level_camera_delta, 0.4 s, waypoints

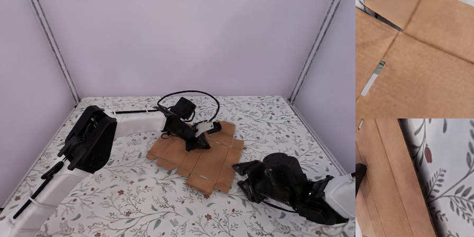R 190 538 351, -44 58 69, 32 81 -49, 61. L 108 563 495, 73 68 -1, -1 -1 -100, 0. Camera 578, -1 64 77, 100 2 0

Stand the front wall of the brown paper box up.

R487502513501500501499 L495509495498499505500
